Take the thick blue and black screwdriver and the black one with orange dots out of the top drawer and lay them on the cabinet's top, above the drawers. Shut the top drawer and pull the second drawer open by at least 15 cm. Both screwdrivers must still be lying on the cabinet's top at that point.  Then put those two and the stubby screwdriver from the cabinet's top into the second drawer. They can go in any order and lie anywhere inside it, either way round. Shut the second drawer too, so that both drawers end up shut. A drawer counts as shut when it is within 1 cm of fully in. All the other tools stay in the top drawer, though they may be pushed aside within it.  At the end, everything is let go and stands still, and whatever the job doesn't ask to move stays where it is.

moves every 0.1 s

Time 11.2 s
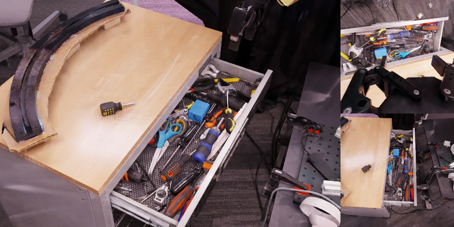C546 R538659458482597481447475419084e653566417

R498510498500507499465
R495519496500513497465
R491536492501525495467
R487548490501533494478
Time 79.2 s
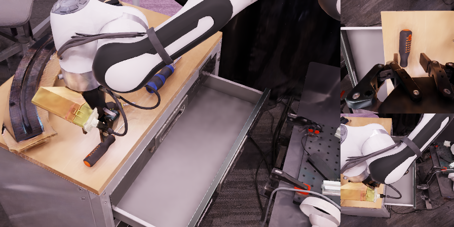C546 R453690415500600500413500549044e568588421

R502499500
R502499500
R502499500
R502499500
R502499500
R502499500
R502513500500502500500
R501526500500505500500
R501537500500505500500
R498545500500504500500
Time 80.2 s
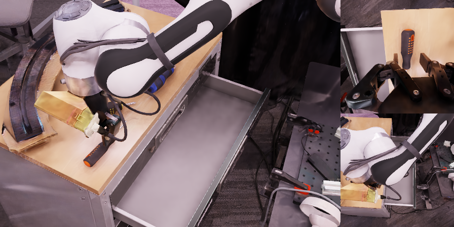C546 R454695415501600499414501552044e567589421

R497542500
R495535499
R495527499
R495521499
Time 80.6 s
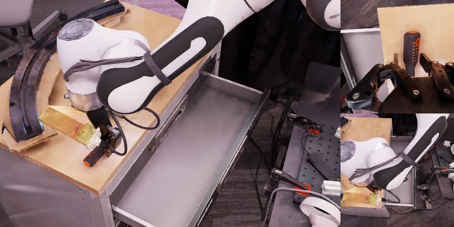C546 R455704415502600499415502553044e564592421

R495515499
R496510499
R496507499500500502460
R496506499500500502460
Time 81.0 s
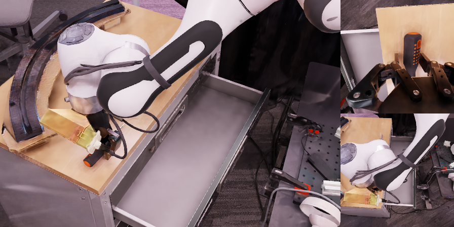C546 R454706415502600499415502553042e564593421

R496506500500500502460
R497506500500500501469
R498506500500500501472
R498506500500500501472
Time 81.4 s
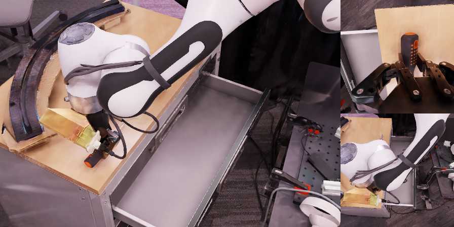C546 R454706415501600499415501553028e564593420

R499496500500500501472
R499486500
R500473500
R501459500
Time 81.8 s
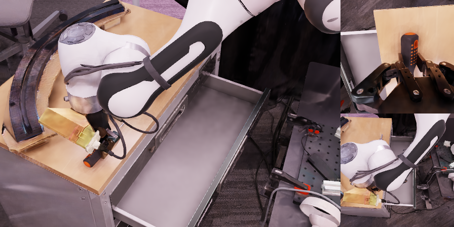C546 R453705415500600499415500553028e564592420

R501453500
R503452500
R506463500
R507474501500500497490
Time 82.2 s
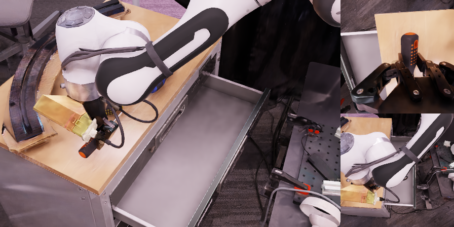C546 R452696415497600499415498553028e567590420

R507483501500500497490
R506487501500500496490
R506487501500500497490
R506487500500500497490
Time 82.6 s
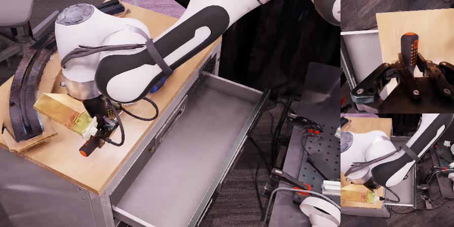C546 R453695415499600499415499553028e567589420

R504487500
R503489500
R502493500
R501498500
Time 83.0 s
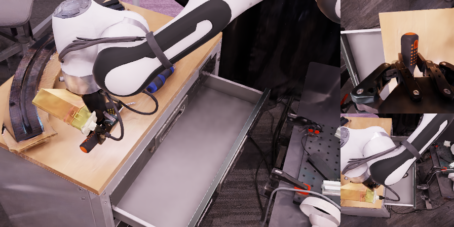C546 R453692415500600499415501553028e568588420

hold
R500503501
R500503501
R500503500
R500503500
R500503500
R500503500
R500503500
R499502500
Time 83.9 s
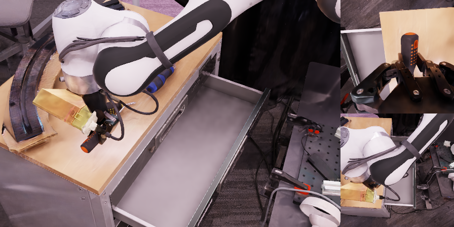C546 R454692415501600499415501553028e568588420

hold
hold
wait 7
R513499496
R528498493500499500490
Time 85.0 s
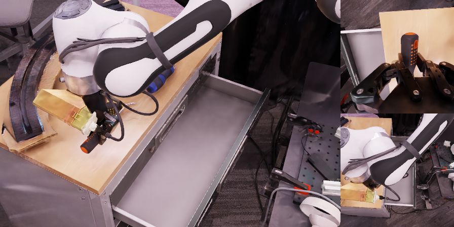C546 R454693415500600499415501553028e569587420

R555496487
R578492483500498500490
R596491480501498500490
R607491481501497500490
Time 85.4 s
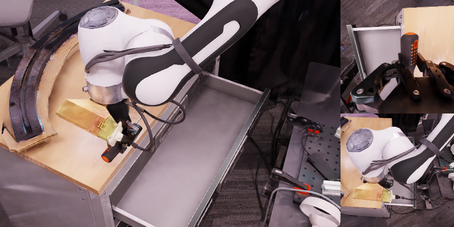C546 R469694408501600499414502552028e578579419

R601512486
R592533492
R565560501501498501490
R541577507
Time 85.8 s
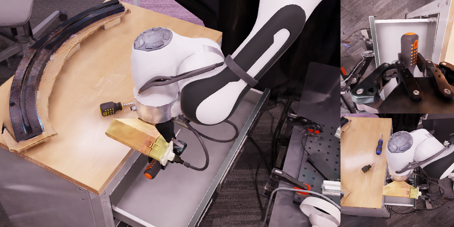C546 R492704404501600499413501550028e588573418

R520587509
R506592508501498500490
R499592505500497500490
R497591503500497500490
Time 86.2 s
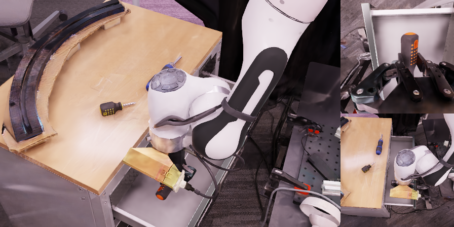C546 R496727406500600500414500551028e578579416

R495580500500497500490
R493569498500497500490
R492554495499497500490e466540499
R492544493499496500490e473534501
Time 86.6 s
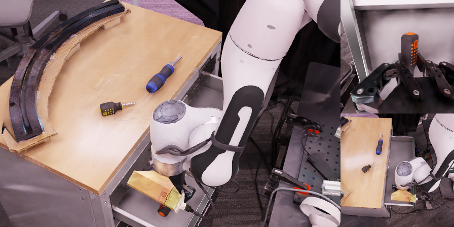C546 R497751407501600501414500551028e565593413

R493533493498497500490
R494526495499497500490
R495516496499497500490
R496509496499496500490
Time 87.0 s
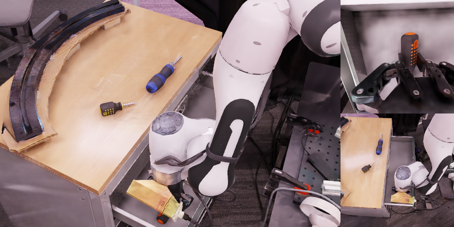C546 R496758407501600500414500551028e560599413

R496504496499496500490
R497501496499496500490
R498501496499496500490
R499502496499496500490
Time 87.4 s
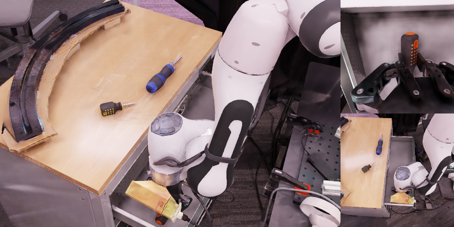C546 R495758406500600500414500550028e560600413

R500502497499497500490
hold
hold
hold
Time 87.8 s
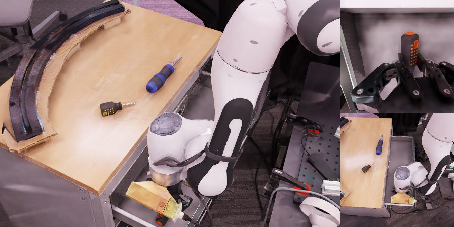C546 R495758406500600499413501548028e559600414

hold
hold
R500501500500500500522
R500500500500500500522
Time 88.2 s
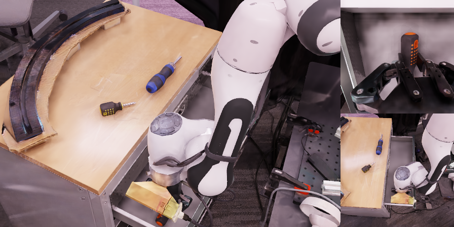C546 R495758406500600499412501548031e559600415

R500500500500500500522
R500500500500500500514
R500484501500500500505
R500468501
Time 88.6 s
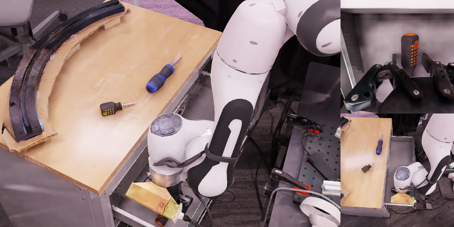C546 R494758406500600499412500548049e560599415

R501440503
R505416506
R514400519
R522393531501500497500
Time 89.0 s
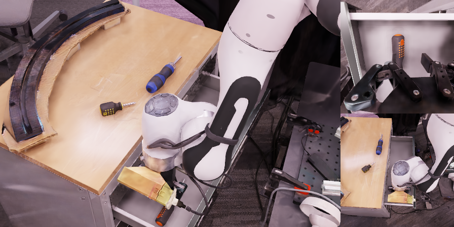C546 R490744406498600498412499548049e566591416

R530395544501500497500
R534400551501500497500
R536406554501500497500
R535410554501500497500
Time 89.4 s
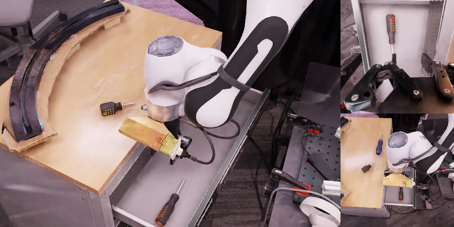C546 R493712421498600500412498548049e585574423

R530419560500500497500
R525428566
R517447576
R510463583
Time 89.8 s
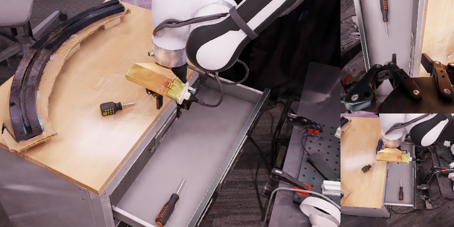C546 R496693442498600500412498548049e599567428

R500480586499500497500
R493491587499500497500
R488498581499500496500
R484503574498500496500
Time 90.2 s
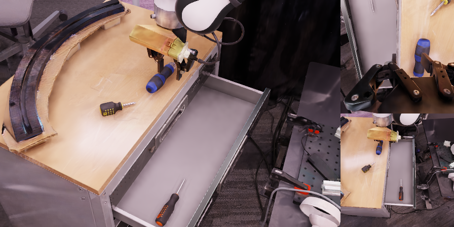C546 R496688471498600502412497548049e598568433

R484504556497500496500
R485504542497500497500
R490502521496500497500
R494500505496500498500
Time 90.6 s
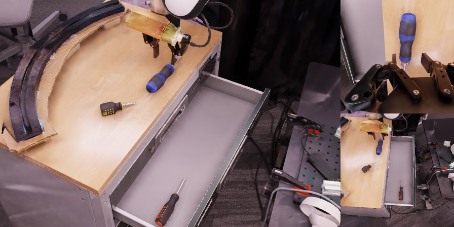C546 R493690486499600503412497547049e591571437

R498498495496501498500
R501496492496501498500
R502495491496501498500
R503496491496501498500
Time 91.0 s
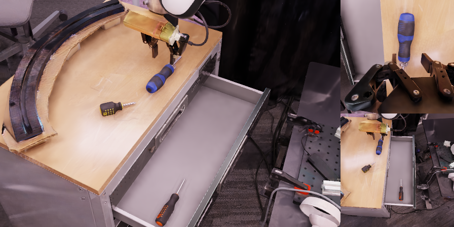C546 R492690486500600502412499548049e589572438

R502496493497501499500
R502497496
R502498498
R502499500
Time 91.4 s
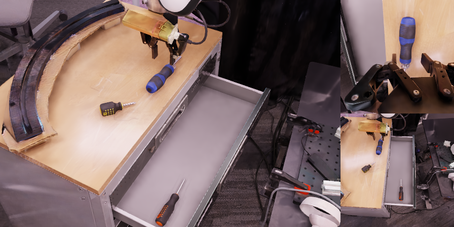C546 R492690484500600499412501548049e589572437

hold
hold
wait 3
R500513498
R499526498500502500500
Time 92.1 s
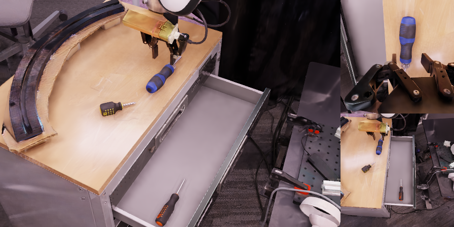C546 R493690484501600499412501548049e589573437

R498538498
R496547499
R495544501
R494537501
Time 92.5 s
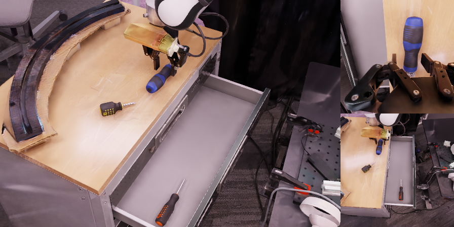C546 R493700484502600498413503550049e585575438

R494529501
R494524501
R495518500
R495513501
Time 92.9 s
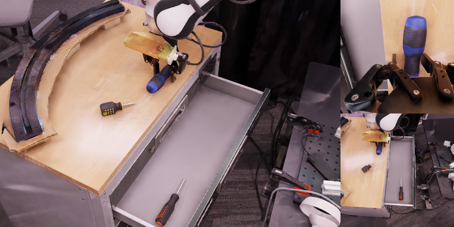C546 R493706484502600499413503550049e582577438

R496509501501500502460
R495507501501500502460
R495507501501500502460
R496507501501500502463
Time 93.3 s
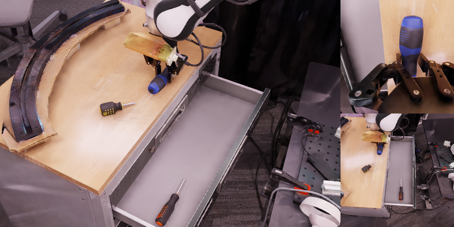C546 R493706484502600499413502550036e581577438

R496507500501500502464
R498507500500500502464
R499497500
R500487500
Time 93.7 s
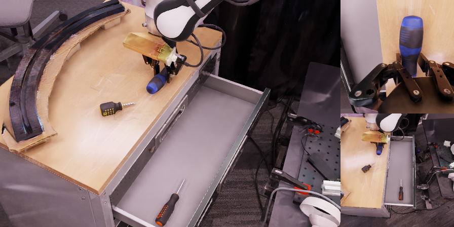C546 R492706484501600499413501550036e581577438

R501474500
R501460500
R502454500
R504453500
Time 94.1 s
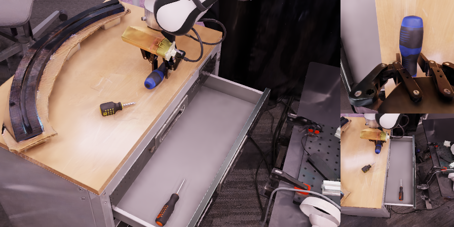C546 R490700484498600499413499550036e584576438

R506464501
R508475502501501497490
R508484503501501496490
R509489504501501496490
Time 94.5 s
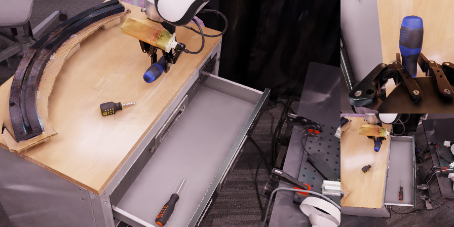C546 R490695483497600498413499549036e586574438

R508489504501501496490
R507489504501501497490
R505489504
R503490502
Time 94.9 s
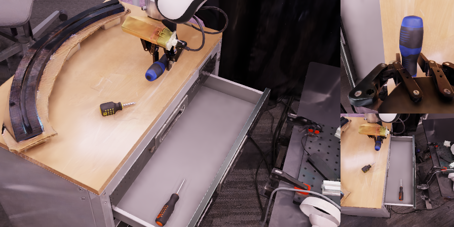C546 R491694484500600499413500550036e587574438

R502494501
R501497499
hold
R500502499
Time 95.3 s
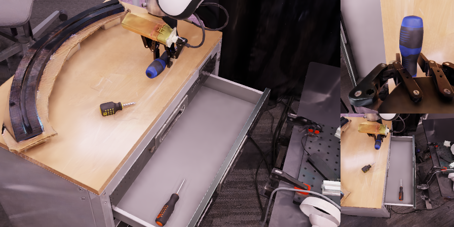C546 R492692484500600499414501550036e588573437

R500503499
R500503499
R500503499
R500503499
R500503499
R500502499
R499502499
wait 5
R514500500
R529499499
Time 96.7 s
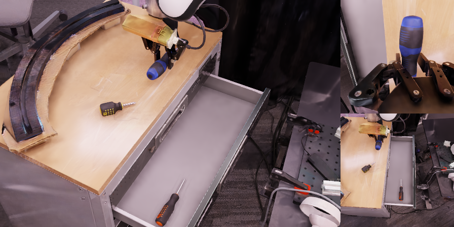C546 R493693484501600499413502550036e589572437

R556496497
R578491495
R594489492500499502490
R602488488500498503490
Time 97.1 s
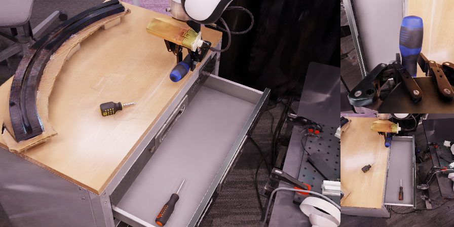C546 R512694484503600500414503551036e599568436

R596507488500498503490
R587527489499498504490
R560554493499498504490
R537574499500497503490
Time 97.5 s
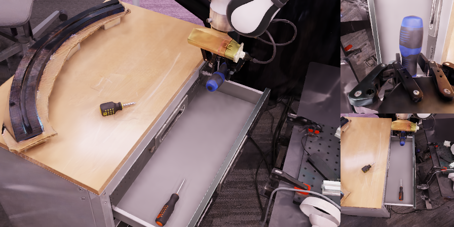C546 R535703480501600499414501550036e611564435

R516586504500497502490
R503594509
R497597511
R495598511
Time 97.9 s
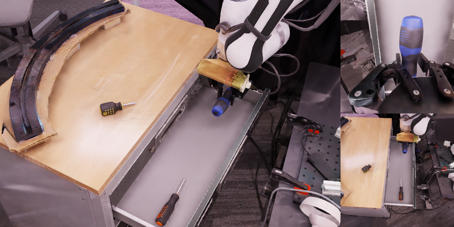C546 R539728480500600499413500550036e593571440

R494587510
R493576509
R492561508
R491549507
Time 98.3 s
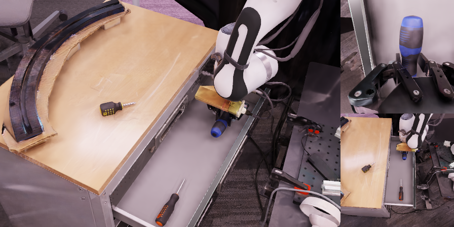C546 R539750481502600500413502549036e576585448

R491537507
R492529506
R493518505
R494510504
